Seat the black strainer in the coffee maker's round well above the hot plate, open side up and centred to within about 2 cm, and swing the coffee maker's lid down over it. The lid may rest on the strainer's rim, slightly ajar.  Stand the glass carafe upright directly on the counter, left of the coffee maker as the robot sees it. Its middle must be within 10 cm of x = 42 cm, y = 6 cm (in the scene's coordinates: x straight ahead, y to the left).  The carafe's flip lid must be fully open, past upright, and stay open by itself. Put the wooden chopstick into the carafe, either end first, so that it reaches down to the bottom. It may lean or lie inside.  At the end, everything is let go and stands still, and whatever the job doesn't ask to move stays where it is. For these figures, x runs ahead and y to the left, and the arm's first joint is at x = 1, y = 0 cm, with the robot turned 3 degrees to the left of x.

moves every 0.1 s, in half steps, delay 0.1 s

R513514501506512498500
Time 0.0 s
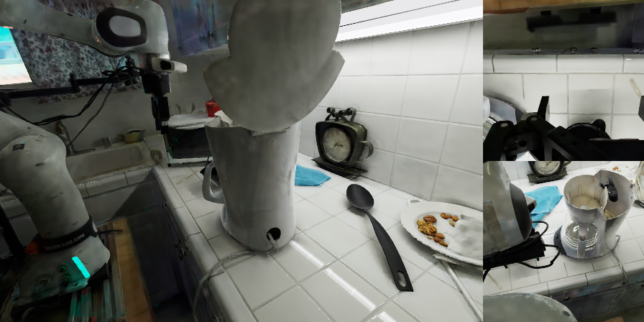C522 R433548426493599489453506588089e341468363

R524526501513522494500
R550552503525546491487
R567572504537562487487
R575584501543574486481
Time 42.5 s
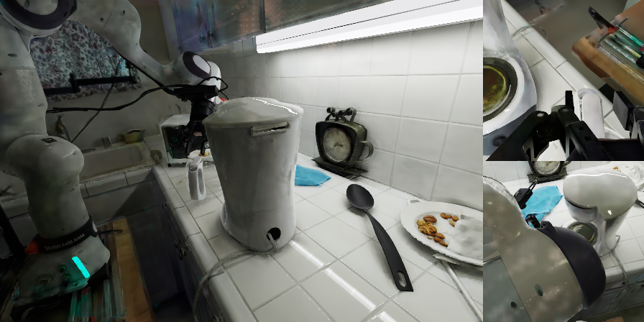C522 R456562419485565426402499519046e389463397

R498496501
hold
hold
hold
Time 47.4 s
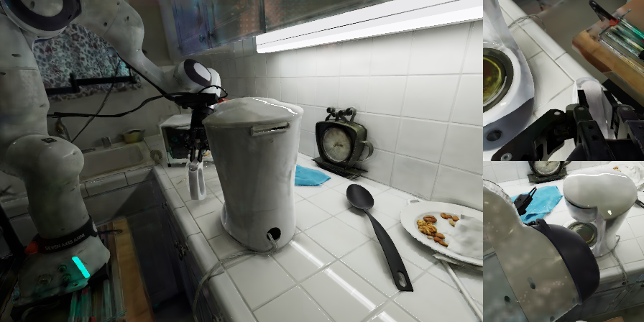C522 R456568420486567427402500519022e390464398

R499494496553500489490
R498492494564500489490
R494492492569498488490
R491492489570496487490
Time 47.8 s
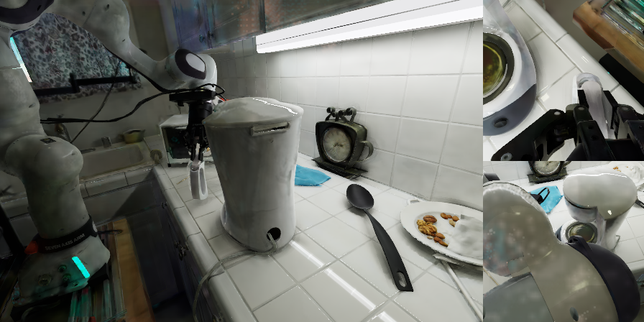C522 R457567420488579440402501520022e385461388

R488494489569496488490
R488494489569494488490
R486494490569494488490
R486496490569494488490
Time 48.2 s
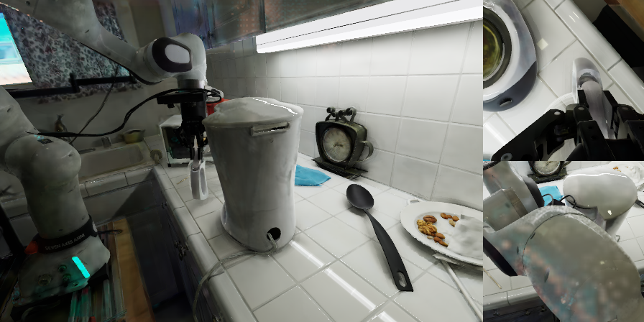C522 R457566419494596471402501522022e374461365

R486496490569494488490
R486498493568492486490
R484498494568492486490
R485498496568492486490
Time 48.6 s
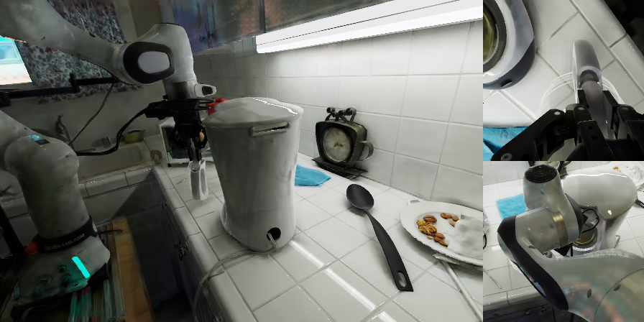C522 R457566417502600508402500522022e361470344

R485498496568492486490
R483500497569492485490
R484500498569494485490
R484502498568494484490
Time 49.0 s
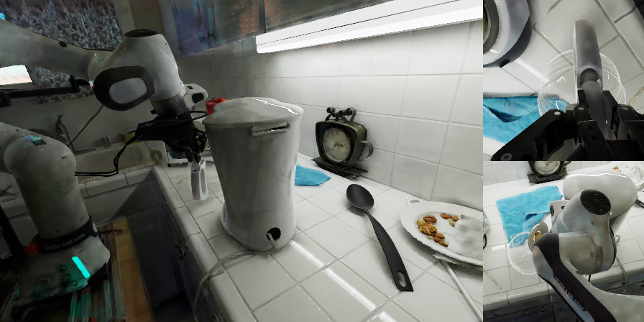C522 R457566415509591541402499522022e351483328

R486502500567494485490
R486502500561494486490
R487502502555494485490
R489502502540494488490
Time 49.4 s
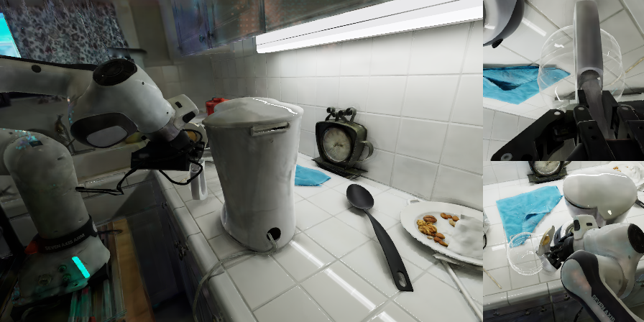C522 R456566414514572568402499521022e342499318

R493502500529496490490
R498502497517496493490
R503502493508498494490
R507502488502500496519
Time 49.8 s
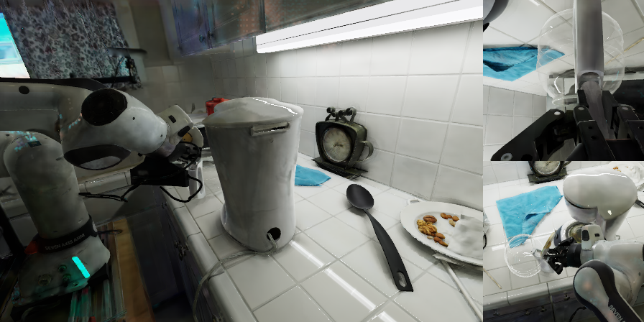C522 R454566416514559579402498519022e338509314

R508502487499500496519
R510504486499500496519
R510504486498500494510
R509506484
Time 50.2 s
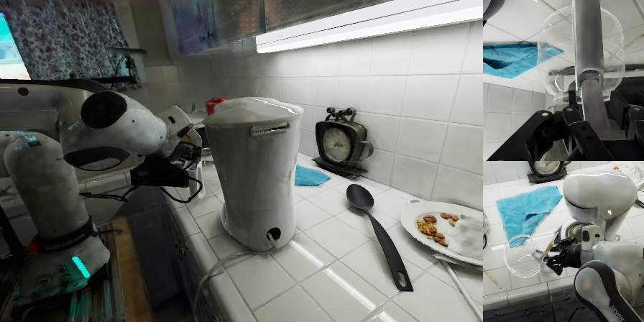C522 R454565416515558580402498519040e338510314

R508506487
R505506489
R504506495
R502506496
